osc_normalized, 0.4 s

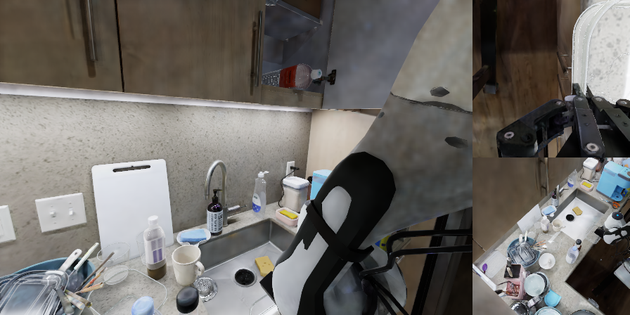R 405 154 49, 5 -7 -100, 99 13 4, 4. Camera 165 462 540, 89 -41 -21, -41 -91 3

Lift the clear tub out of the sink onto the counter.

[-0.005, 0.001, -0.038, 0.000, 0.000, 0.000, 0.92]
